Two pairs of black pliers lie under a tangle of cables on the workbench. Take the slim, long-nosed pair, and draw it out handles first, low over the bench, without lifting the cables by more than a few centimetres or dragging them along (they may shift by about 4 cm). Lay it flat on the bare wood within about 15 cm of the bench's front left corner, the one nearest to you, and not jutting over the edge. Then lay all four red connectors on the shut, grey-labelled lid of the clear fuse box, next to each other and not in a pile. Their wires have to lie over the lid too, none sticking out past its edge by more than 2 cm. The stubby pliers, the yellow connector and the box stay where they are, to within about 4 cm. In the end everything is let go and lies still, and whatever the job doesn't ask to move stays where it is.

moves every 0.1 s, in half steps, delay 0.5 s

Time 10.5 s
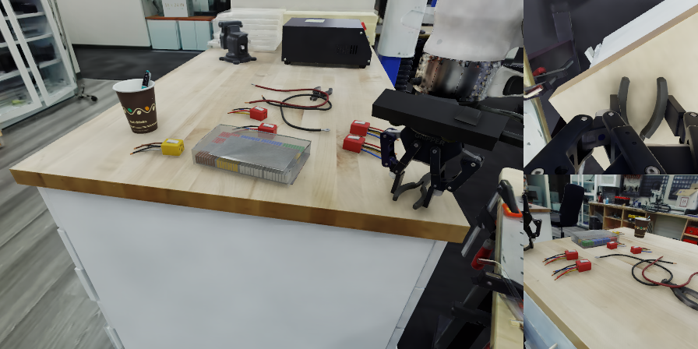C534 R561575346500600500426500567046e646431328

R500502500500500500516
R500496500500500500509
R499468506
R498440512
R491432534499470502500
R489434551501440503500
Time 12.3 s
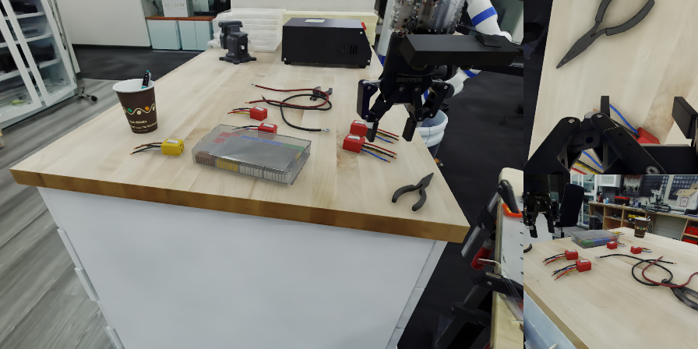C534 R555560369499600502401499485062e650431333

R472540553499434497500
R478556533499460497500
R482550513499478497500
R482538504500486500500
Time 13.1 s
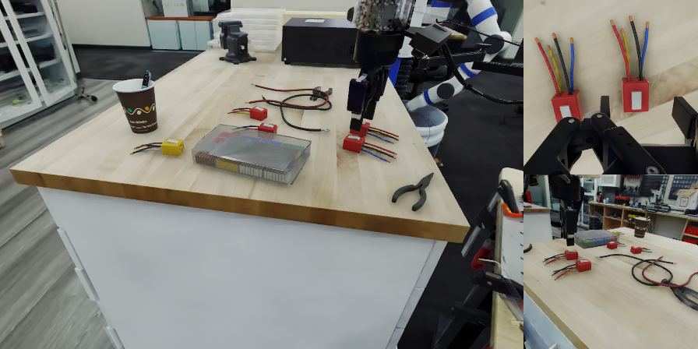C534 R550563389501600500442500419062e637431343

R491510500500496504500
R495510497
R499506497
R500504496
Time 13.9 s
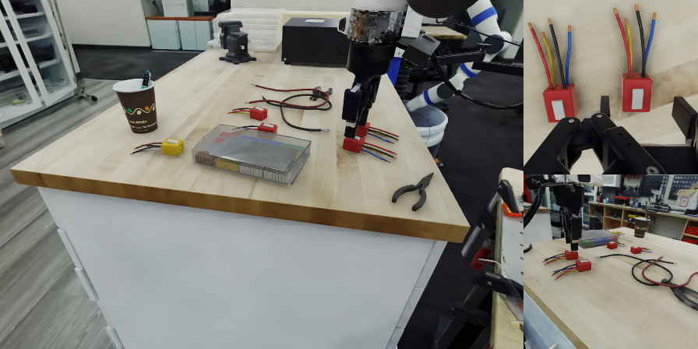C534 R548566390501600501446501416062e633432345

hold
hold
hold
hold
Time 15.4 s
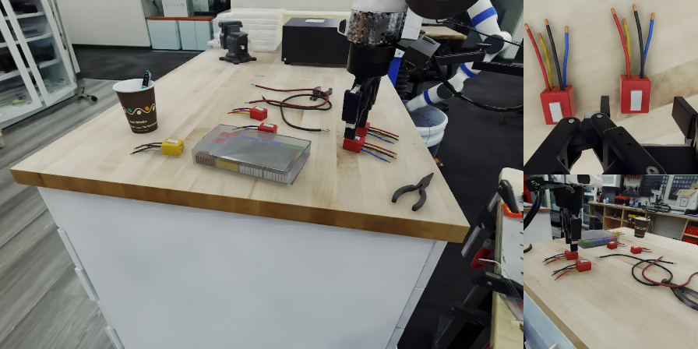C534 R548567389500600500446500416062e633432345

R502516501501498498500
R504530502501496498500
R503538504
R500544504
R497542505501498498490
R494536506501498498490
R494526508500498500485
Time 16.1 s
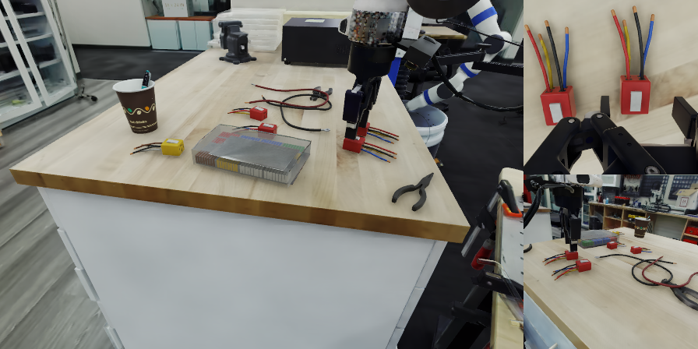C534 R548567389500600500446500416062e633432345

R492520507500500500492
R493514505500500500460
R494512506501500498460
R494512506499500497460
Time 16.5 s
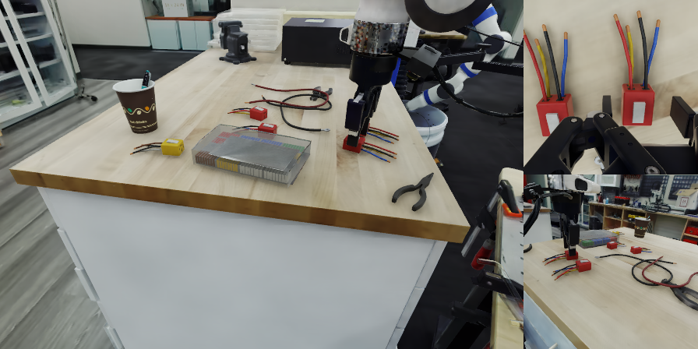C534 R549571389500600500447500415056e631432345

R495512504499500497470
R495512504499500497470
R495512504499500497470
R495512504
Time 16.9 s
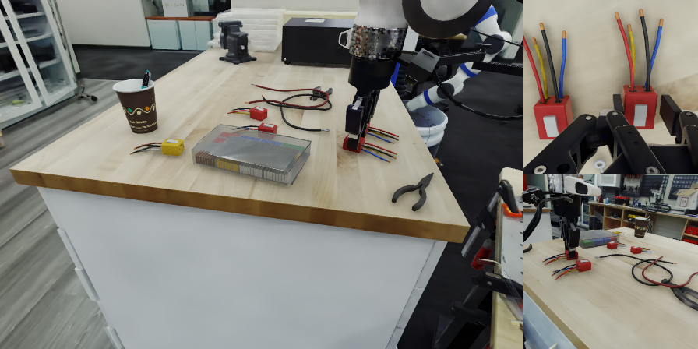C534 R549572389499600500447500415036e630433346

R495512504
R495512504
R495512504
R492480502
R490450502499496497490
R470424493499466497490
R454404480499436497490
R432408466501414498490
R419420457501404498490
R410442452500400496490
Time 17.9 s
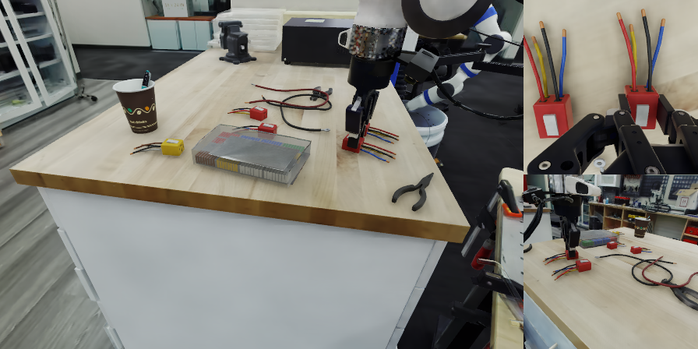C534 R548572389499600500448500415030e630433346

R406460452500398496490
R399478455498398495490
R394490457499398493490
R391494458499398493490
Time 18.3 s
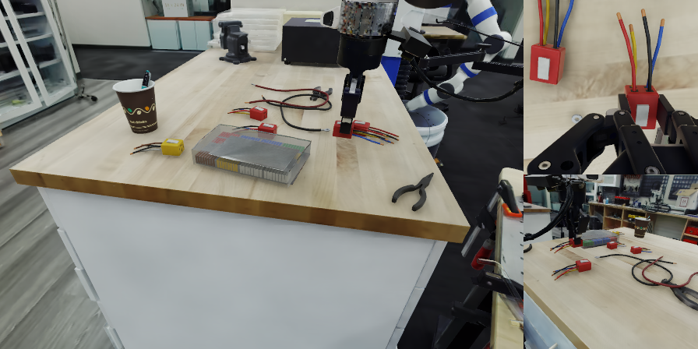C534 R540562387498600500476500403030e631432344

R388496458499398493490
R387496457499398493490
R386496459501398494490
R393508463500416496490
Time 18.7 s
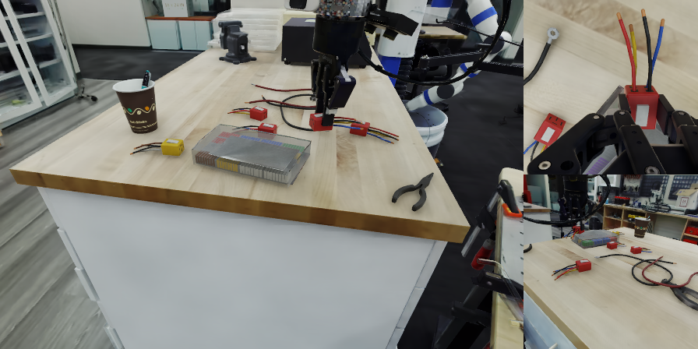C534 R527556379497600501528502404030e627433344

R402520468501432494490
R433532482501458494490
R459536496503478495490
R480524507503490495490
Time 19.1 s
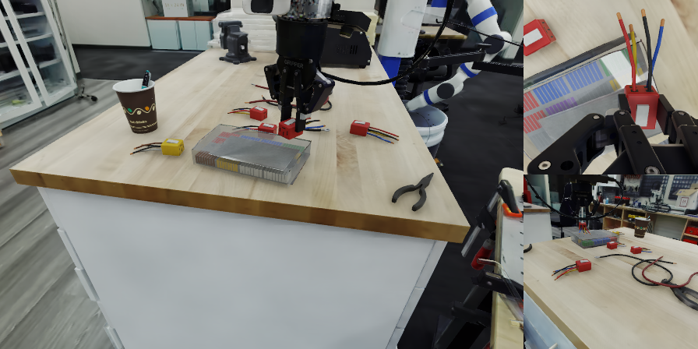C534 R512556372498600500573502431030e616437345

R490508510505494496490
R490492510505496498490
R493488510505498498490
R494488511505498498490
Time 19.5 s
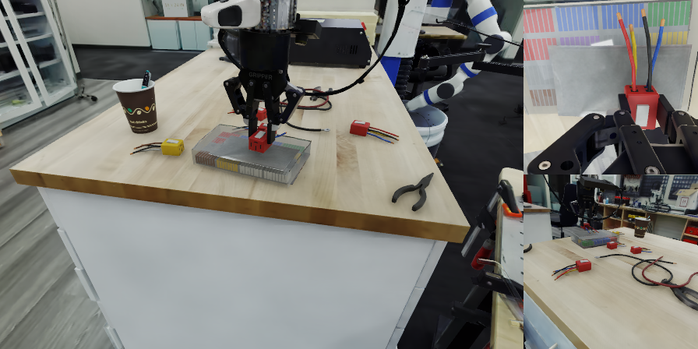C534 R499560366498600498591501458030e606442347

R495490509
R496492507
R500494504
hold
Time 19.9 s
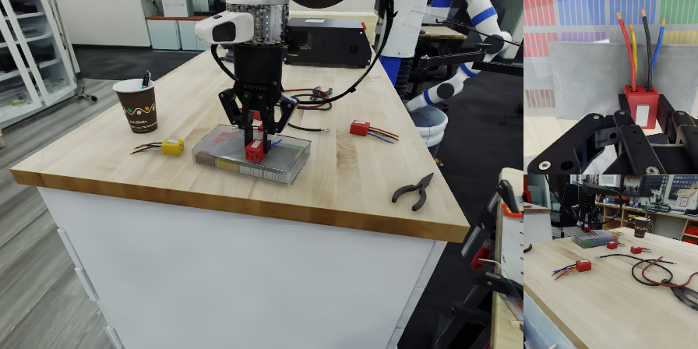C534 R498563366499600498592500460030e603444347

hold
hold
hold
hold
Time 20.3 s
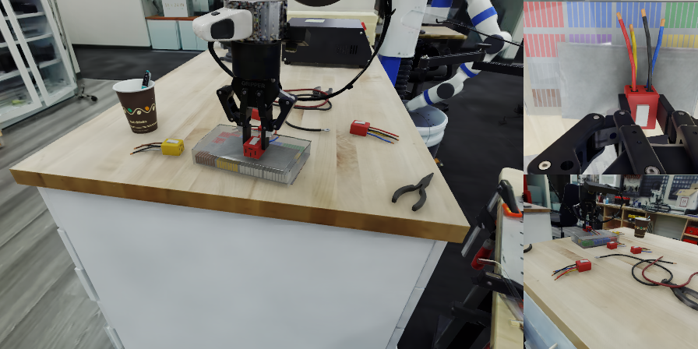C534 R497562367499600500593501462030e603444347

hold
hold
hold
hold
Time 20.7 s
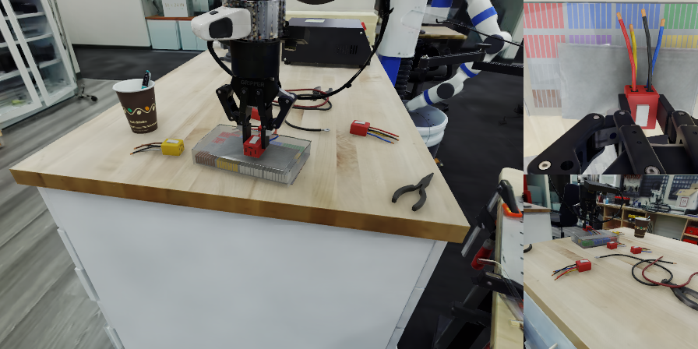C534 R497562367500600500592500462030e603444347

R501506498
R500514500
R500516500
R500514500
R497510501499500502514
R497506501501500503511
R497500501501500503511
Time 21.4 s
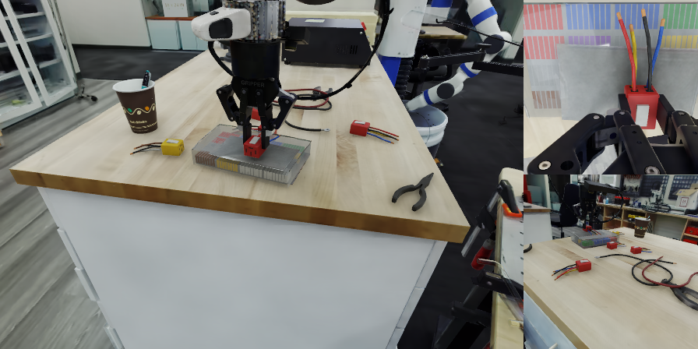C534 R497562367500600500592500461030e603444348

R496494500501500503510
R507466508
R519440515
R557440537500524500500
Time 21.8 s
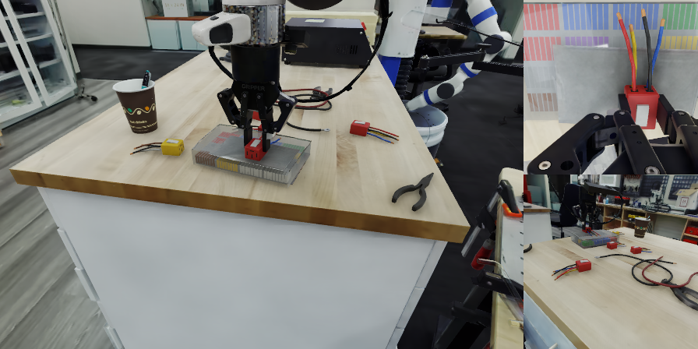C534 R498563367501600500592499461031e602445348

R591448555500546500500
R616468567499570502500
R633486569499586502500
R638494565498596504506
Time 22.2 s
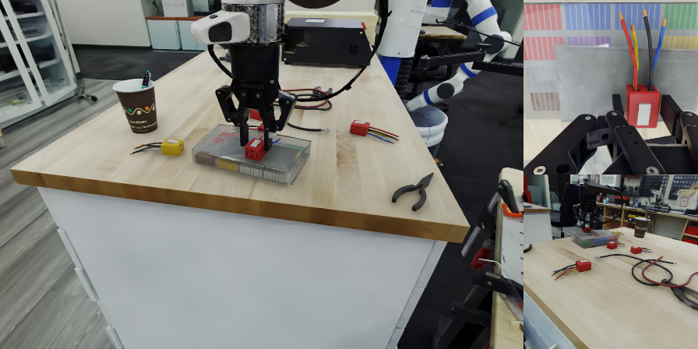C534 R497562367501600500592499461042e603444348

R634498558499600506506
R629498556500602509508
R626498554499602511500
R625498555499602511506
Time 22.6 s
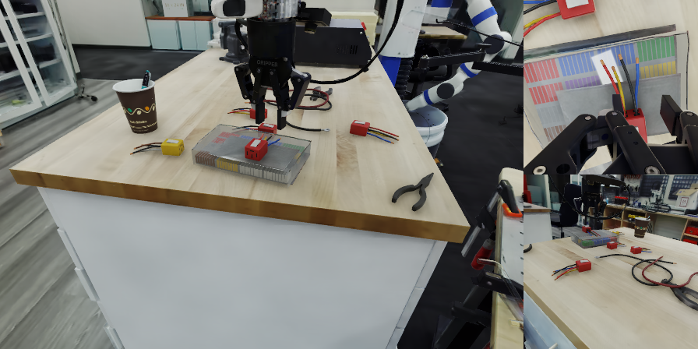C534 R506556377502600501580499441042e610440348

R623498555499602511500
R622498556499602511505
R620500555499602511500
R610520550501592512505
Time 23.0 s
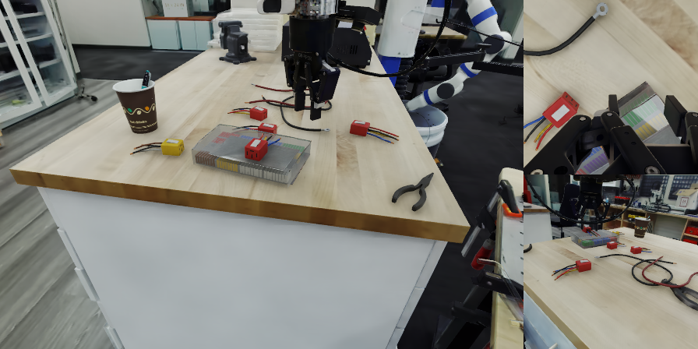C534 R524556390505600502542499409050e620436348

R600540542502582510500
R568558521500554509500
R539566503500530509500
R515548492500514509500
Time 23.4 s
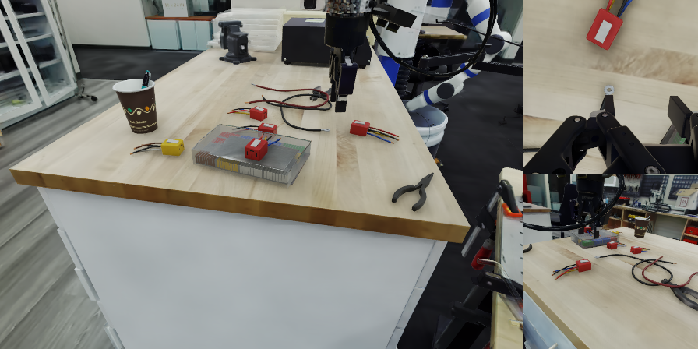C534 R542557401505600501491501400056e628433348

R503532490501508507500
R498516492499506506500
R498508492499504506500
R498506492498504508500
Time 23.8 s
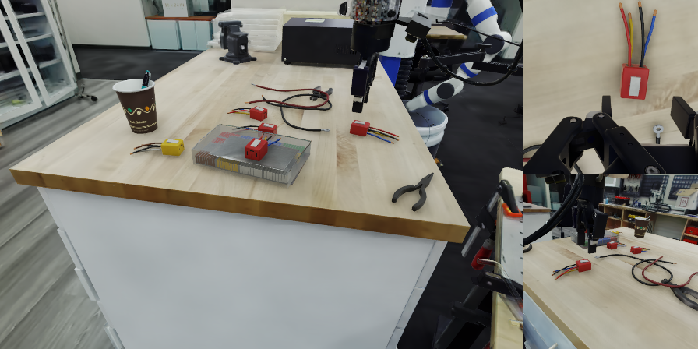C534 R555562409504600500455502411060e633432348

R498506492498502508500
R499506493499502506500
R501504494
R502500496
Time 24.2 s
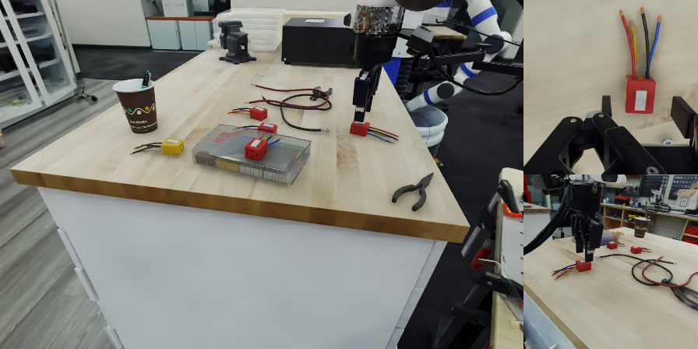C534 R557566409503600500452502412060e631433349

R502498496
R501496498
R501494498
R501494498
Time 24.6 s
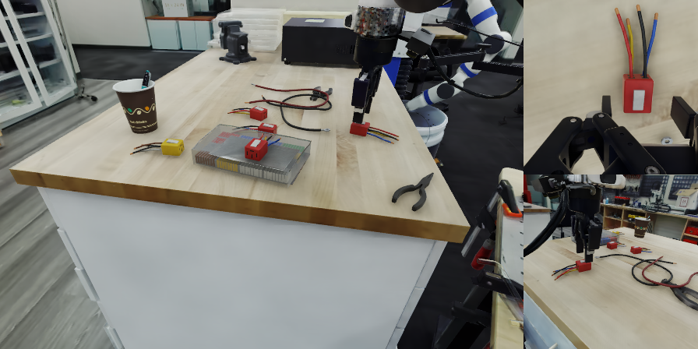C534 R556567409501600500450501413060e631433349

R501494498
R501496498
hold
hold
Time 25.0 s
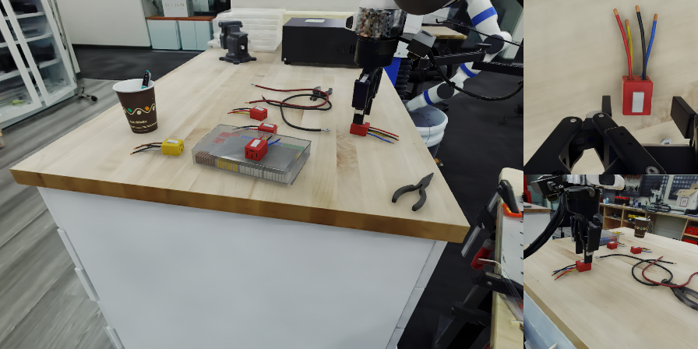C534 R556567409500600500451500413060e631433349

hold
hold
hold
R502514501
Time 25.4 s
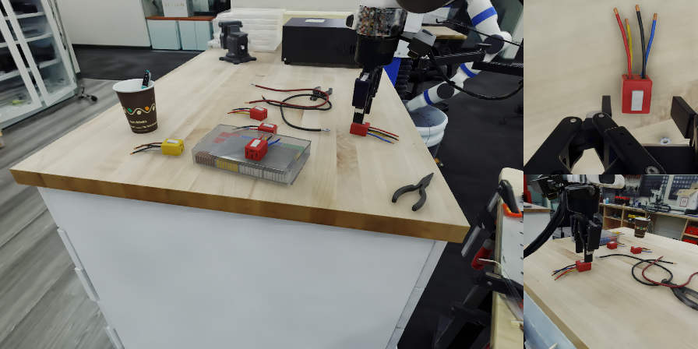C534 R556567408500600500451500413060e632433349

R502530501
R501538503
R497544505
R496542507500500500492
R494536508500500500492
R493528510500500500487
R493520510503500499492
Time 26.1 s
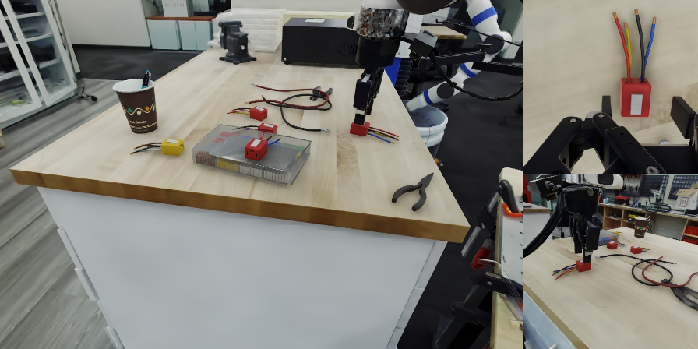C534 R557568408500600500451500413060e632433349

R493516510503500499460
R493514510503500499460
R493514510503500499460
R493514510503500499469
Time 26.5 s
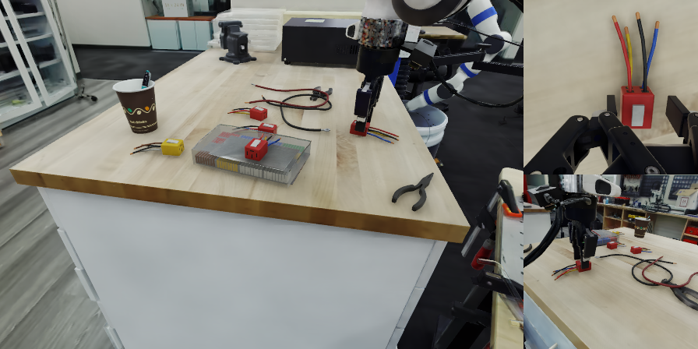C534 R558571407500600499451499413051e630433350

R494514508501500498470
R494514506501500498470
R496514507
R496514507
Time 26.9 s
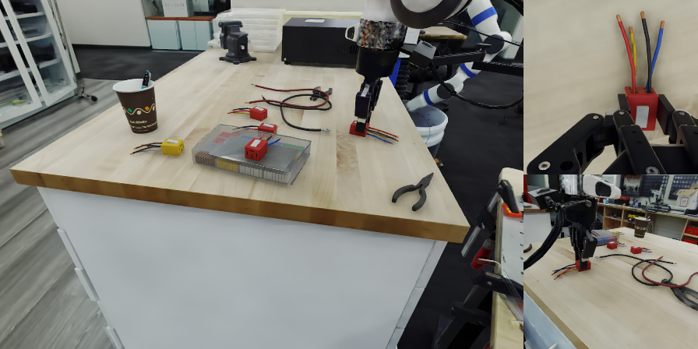C534 R557572407500600499451499413031e629433350

R496514507
R496514507
R494482503501498498490
R490450502
R471422482501466498490
R456398460501436498490
R437402432499414497490
R427416416502404496490
R422440408502400496490
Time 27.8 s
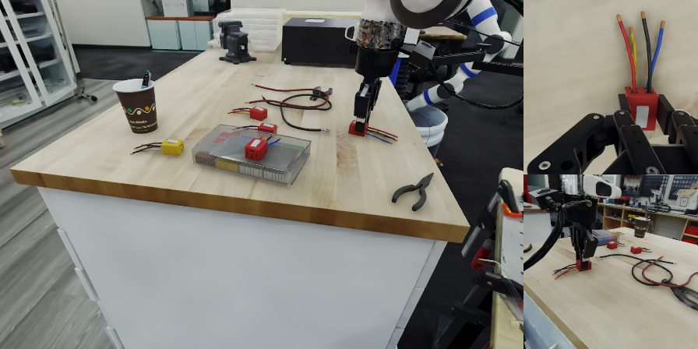C534 R557572408499600500451499413030e630433350

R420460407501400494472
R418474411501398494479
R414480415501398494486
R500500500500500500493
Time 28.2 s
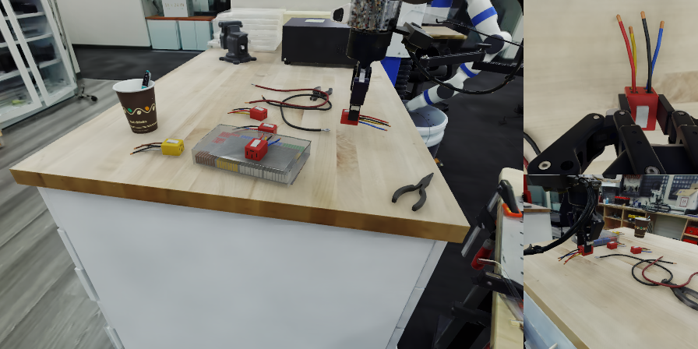C534 R548562402498600500479499402030e632432347

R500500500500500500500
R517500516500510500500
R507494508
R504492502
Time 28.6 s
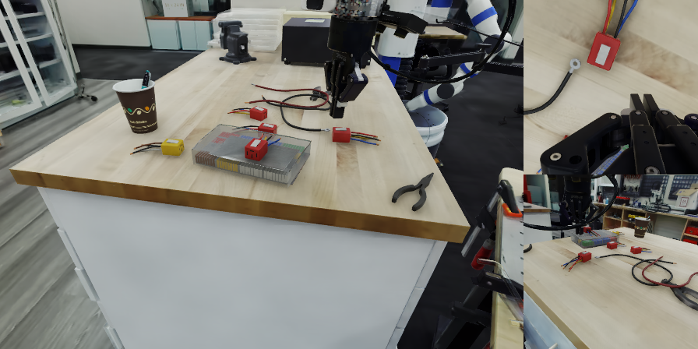C534 R535556387497600500530501405004e631432344

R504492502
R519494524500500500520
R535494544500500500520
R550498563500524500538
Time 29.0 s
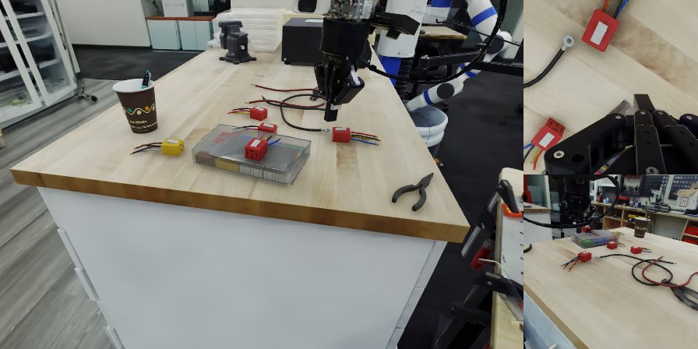C534 R533557385498600500536501407000e629433344

R560502575501548498528
R558514570501572498538
R554524561501586498529
R537538538501566498519
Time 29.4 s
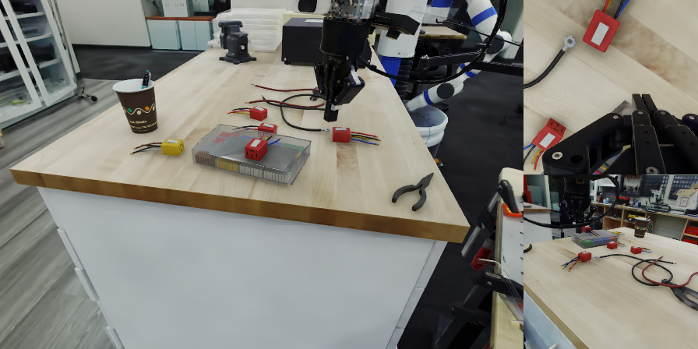C534 R533557386498600500536501407009e630433344

R521550520501544498510
R509540509501524498500
R503526504501514498500
R500510504501508498500
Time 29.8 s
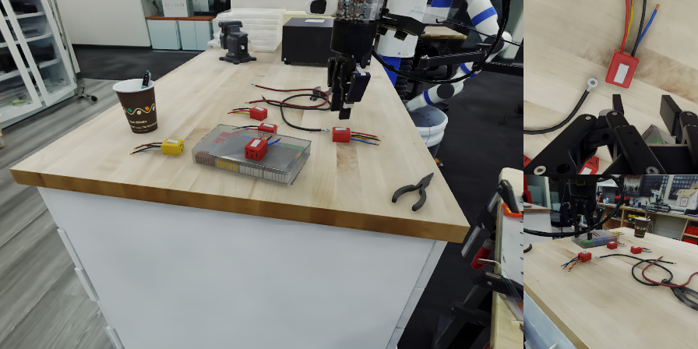C534 R541559396499600500513500401046e630433346

R498500504501506498500
R498496504
R498496504
R498496504
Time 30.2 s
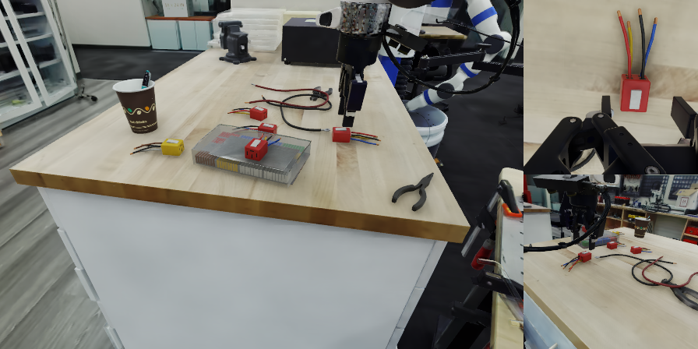C534 R544565399499600500492500400061e629433348

R498496504
R500496504
R501496503
R503498504
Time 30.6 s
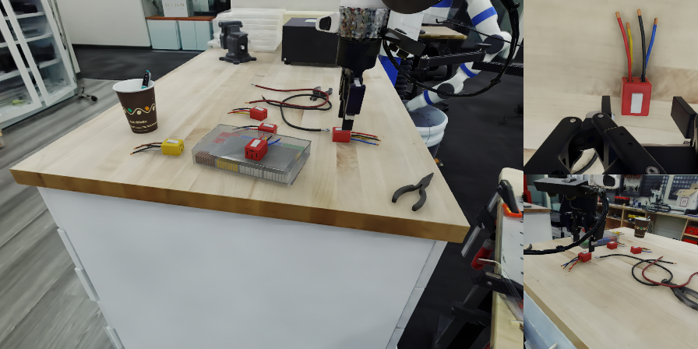C534 R545566399500600500490500401061e628433348

hold
hold
hold
hold
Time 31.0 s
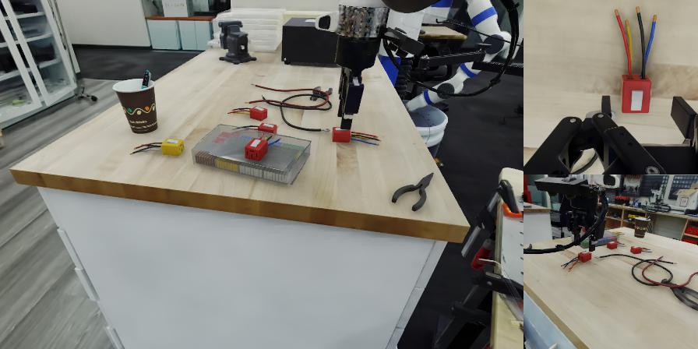C534 R544566400499600500488500401061e628433348

hold
hold
hold
hold
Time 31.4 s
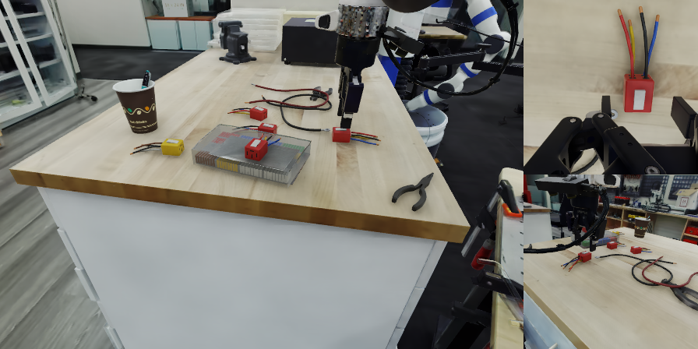C534 R544566400499600501489501401061e628433348

R499522497
R497544496
R497552496
R496554500
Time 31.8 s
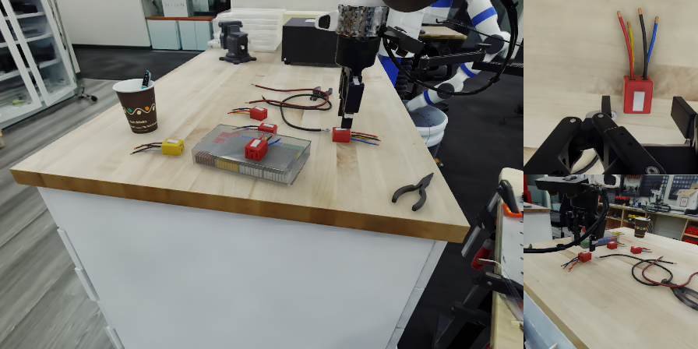C534 R544566400500600500489500401061e627434348

R493542501502502505492
R493530501502502505492
R493518501502502505487
R493510501502502505492
R493506501503502506460
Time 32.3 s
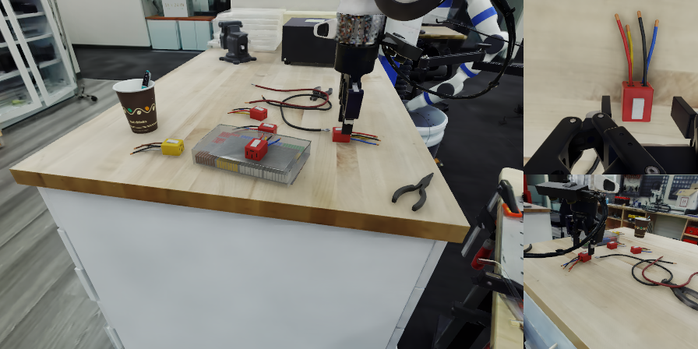C534 R545570399502600499489500401061e625434349

R493504501502502508460
R495504502502500505460
R496504500502500505469
R496506500502500505470
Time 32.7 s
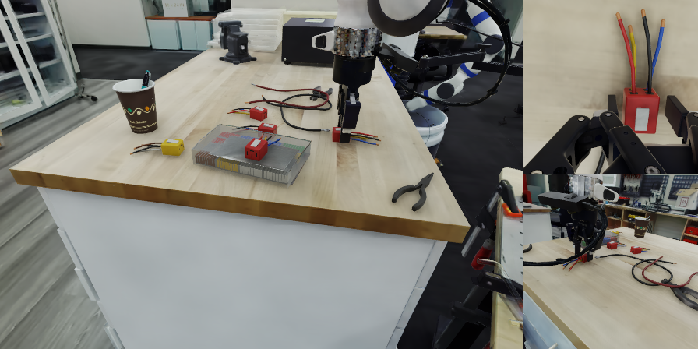C534 R545574399503600499489500401047e622435351

R498506499502500505470
R499506497
R503506495
R503506495
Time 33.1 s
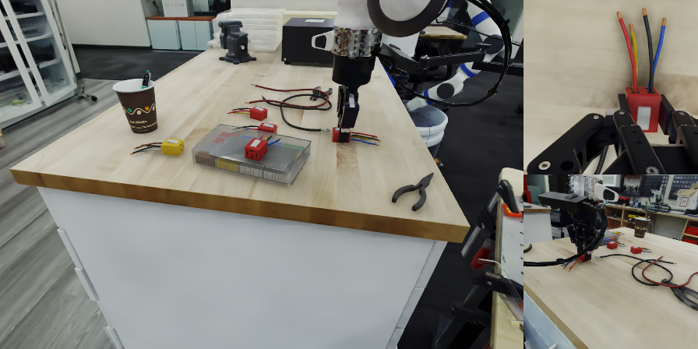C534 R544574400502600500489500401031e622436351

R505506496
R502476492
R500446491
R483418473499472502490
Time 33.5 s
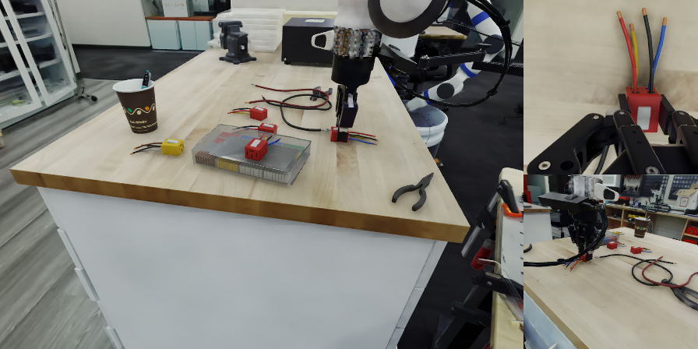C534 R544574400500600501489501401031e622435351

R470394454497446501490
R451398431498422499490
R439412415499410497490
R428440405499404497490
R425460403500402496490
R423476407498400495490
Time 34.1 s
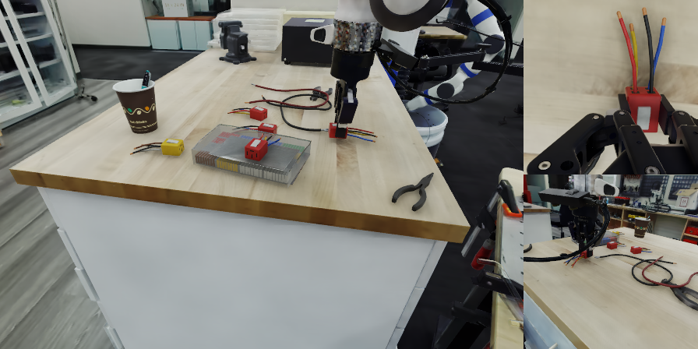C534 R542570399499600501494501400031e624435350

R419484409498400495490
R415492413498400495490
R410498413498402495490
R420514425499422493490
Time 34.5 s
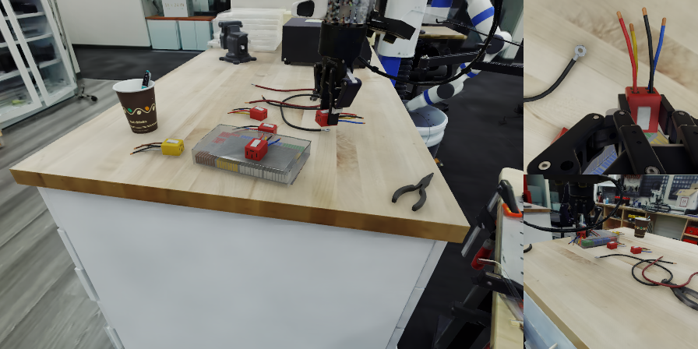C534 R531558387497600501536502407031e627433345

R432528436501442494490
R455536465501464494490
R475538484500478496490
R484524500500488496490
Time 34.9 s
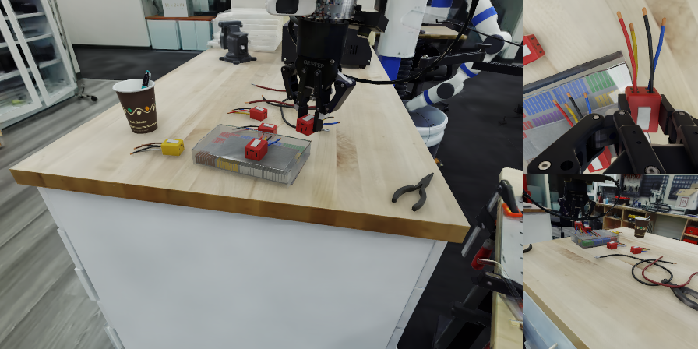C534 R520556372497600500576503435031e623434344

R488510505501492498490
R487498507502494501490
R488494505502494501490
R490492506502494501490
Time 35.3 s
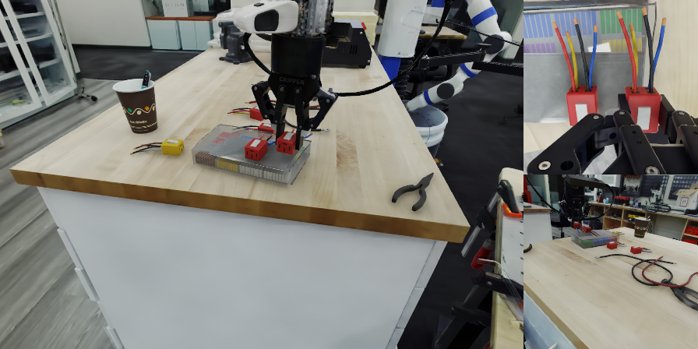C534 R511560362499600499590501457031e615437344

R491494504502494501490
R493496505
R496498503
hold
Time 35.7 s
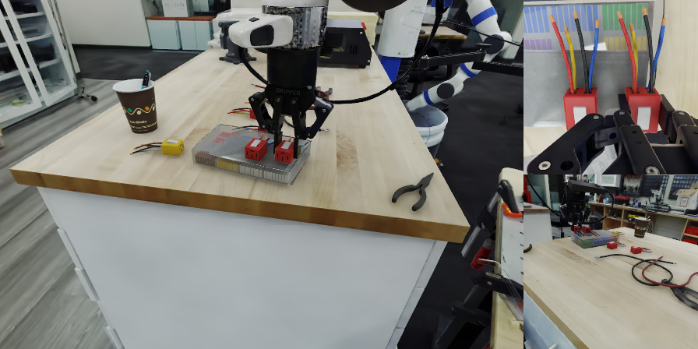C534 R511563362500600499591500459031e613438345

hold
hold
hold
hold
